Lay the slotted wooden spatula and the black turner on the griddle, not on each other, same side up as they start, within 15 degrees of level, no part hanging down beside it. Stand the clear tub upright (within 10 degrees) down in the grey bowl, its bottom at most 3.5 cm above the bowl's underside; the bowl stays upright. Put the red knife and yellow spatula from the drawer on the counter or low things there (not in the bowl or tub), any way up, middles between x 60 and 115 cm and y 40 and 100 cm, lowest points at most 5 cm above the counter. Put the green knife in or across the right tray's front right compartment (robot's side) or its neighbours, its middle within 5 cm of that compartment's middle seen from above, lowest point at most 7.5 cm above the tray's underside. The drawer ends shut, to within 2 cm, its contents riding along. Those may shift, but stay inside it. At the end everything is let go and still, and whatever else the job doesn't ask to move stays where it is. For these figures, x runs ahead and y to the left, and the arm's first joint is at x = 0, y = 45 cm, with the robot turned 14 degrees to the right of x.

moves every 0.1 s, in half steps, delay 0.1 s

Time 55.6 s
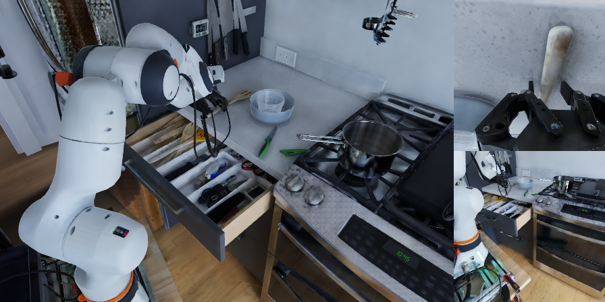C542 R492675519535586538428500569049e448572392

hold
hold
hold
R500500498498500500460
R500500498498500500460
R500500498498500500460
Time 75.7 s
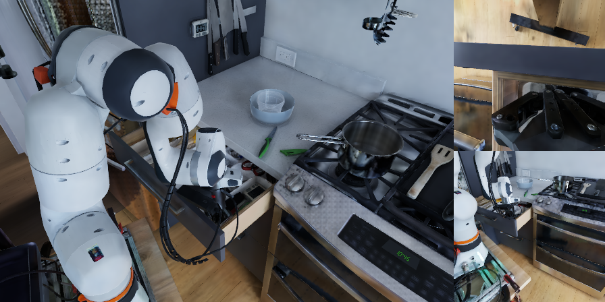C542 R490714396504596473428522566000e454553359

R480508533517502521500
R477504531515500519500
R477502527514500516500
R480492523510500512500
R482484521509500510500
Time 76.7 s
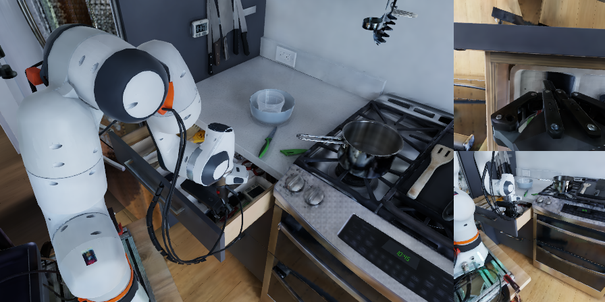C542 R489710402495599485427507568002e452552357

R521492520508500491517
R519498519508500491508
R519500517508500489500
R517502517506502491500
R516502515506502491500
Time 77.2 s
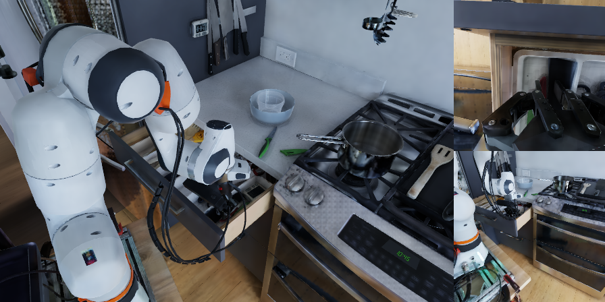C542 R494708406501600490427508568028e451551356

R514504516505502493500
R511504518505502493500
R508506515505502495500
R502508514
R498508512
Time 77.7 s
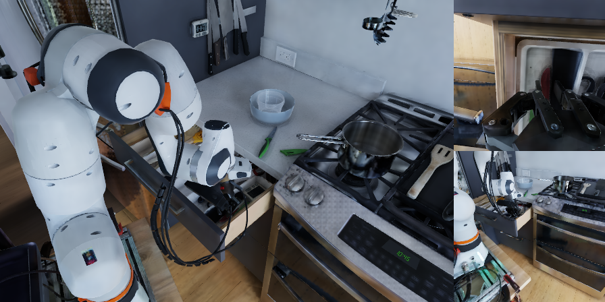C542 R497707408506600493428509568028e451551355

R496508510
R494508509
R495508507
R495508507
R497508506
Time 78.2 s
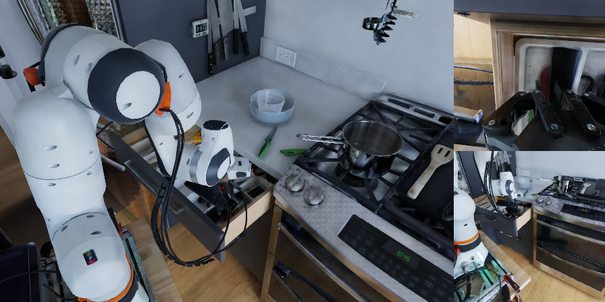C542 R497707408507600494428509569028e451551356

R501506504
R504504503
R506500503
R506498503
R503498505
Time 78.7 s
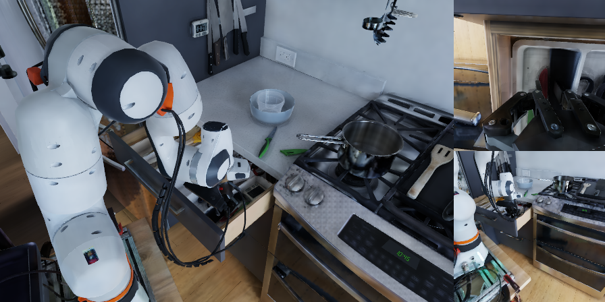C542 R496708408506600494428509569028e452552356

R504498503
hold
hold
hold
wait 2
R490500486491500503472
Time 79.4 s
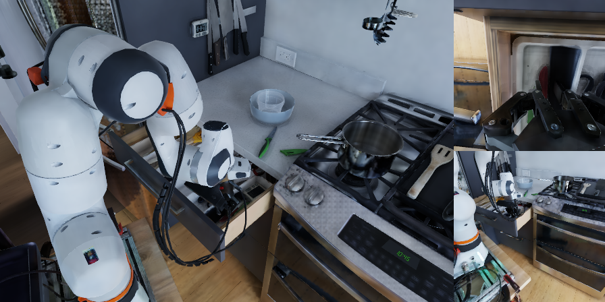C542 R497708409507600494428509569028e452552356

R482500473485500504472
R472498459479502505474
R467494454475502506484
R467494452475502504493
R469494454475502504500
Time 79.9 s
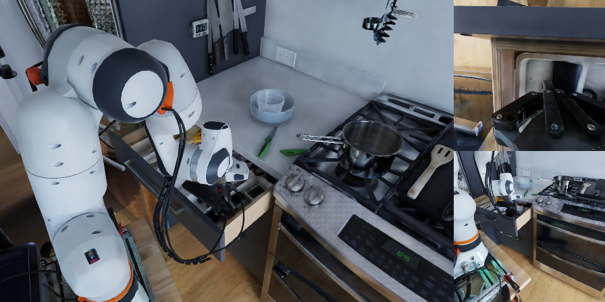C542 R493710403503599484428513568000e452552357

R477500468482502501500
R485508479488502500500
R491516490494502499500
R495524493
R496528497
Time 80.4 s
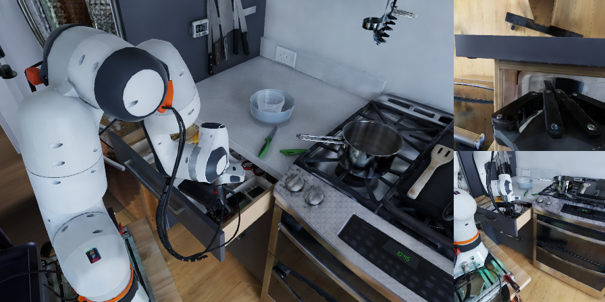C542 R490711398502597475428519567000e452552358

R498532500
R499524504
R499518506
R499510506
R501504506
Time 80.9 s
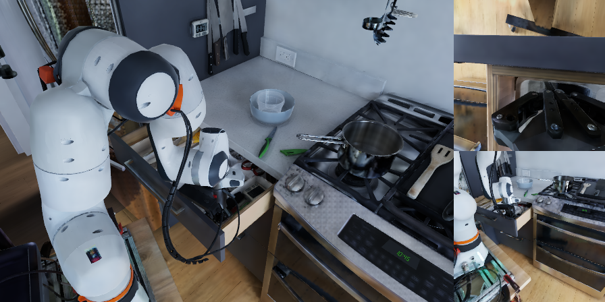C542 R490715398501596474428519567000e455554360

R496502510504500501500
R490502513506500503500
R485500516507500507500
R481500517509500510500
R479500519510500512500
